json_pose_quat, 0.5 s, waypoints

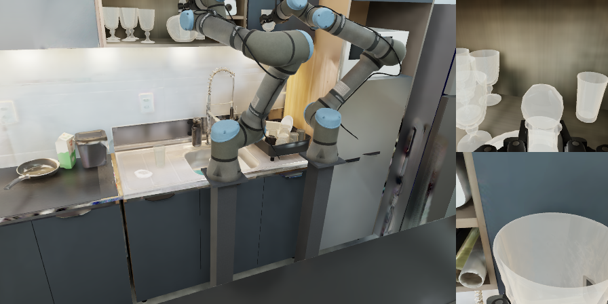R 430 -141 783, 94 -8 -34, -8 -100 0, 64. L 504 286 833, 94 24 -25, 25 -97 0, 30. Camera -1167 737 888, 84 -35 -42, -38 -93 3
{"right": {"position": [0.430, -0.141, 0.783], "rotation": [0.023, 0.819, -0.032, 0.572], "gripper": 0.064}, "left": {"position": [0.504, 0.286, 0.833], "rotation": [0.078, -0.785, -0.100, -0.607], "gripper": 0.030}}

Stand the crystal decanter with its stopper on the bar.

{"right": {"gripper": 0.024}, "left": {"position": [0.457, 0.273, 0.833], "rotation": [0.078, -0.785, -0.099, -0.606], "gripper": 0.000}}
